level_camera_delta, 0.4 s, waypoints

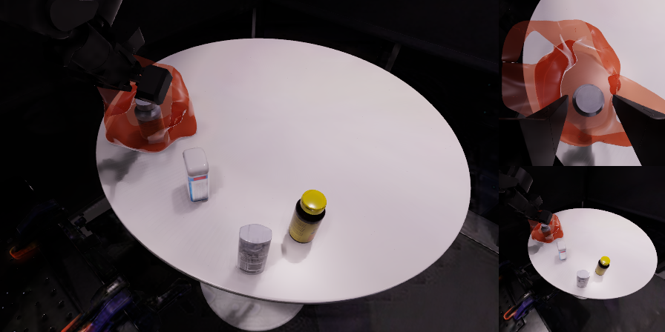R -204 353 499, 18 83 53, 94 2 -35, 54. Camera 478, 4 75 66, 100 -6 0

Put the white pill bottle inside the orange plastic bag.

R496442489500500500499
